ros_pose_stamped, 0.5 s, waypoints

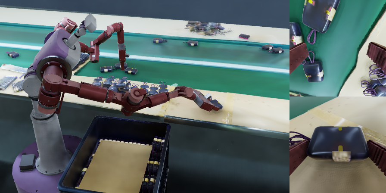R 896 -115 38, 81 21 -55, 25 -97 0, 87. L 381 402 73, 1 0 -100, -1 -100 0, 92. Camera 266 -1612 1173, 11 82 -56, 99 -14 0
right_pose: {position: {x: 0.8961, y: -0.1149, z: 0.0383}, orientation: {x: -0.874, y: -0.108, z: -0.470, w: 0.061}}
right_gripper: {position: 0.0867}
left_pose: {position: {x: 0.3806, y: 0.4024, z: 0.0734}, orientation: {x: 1.000, y: -0.003, z: 0.003, w: 0.002}}
left_gripper: {position: 0.0920}

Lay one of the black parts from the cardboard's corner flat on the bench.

right_pose: {position: {x: 0.8941, y: -0.1165, z: 0.0236}, orientation: {x: -0.877, y: -0.112, z: -0.464, w: 0.051}}
right_gripper: {position: 0.0920}
